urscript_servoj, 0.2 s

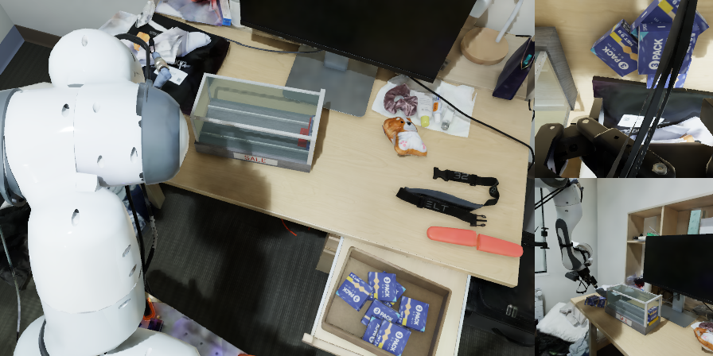R joints 11 26 20 -126 -95 161 108, 501 332 148, 50 7 -86, -17 99 -1, 88. Camera 49 -212 1122, 39 17 -90, 40 -92 0
servoj([0.2007, 0.4559, 0.3439, -2.2023, -1.6558, 2.8180, 1.8886])
rq_move(0)

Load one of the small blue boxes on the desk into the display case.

servoj([0.2225, 0.4874, 0.3547, -2.1707, -1.7038, 2.8251, 1.9224])
rq_move(1)
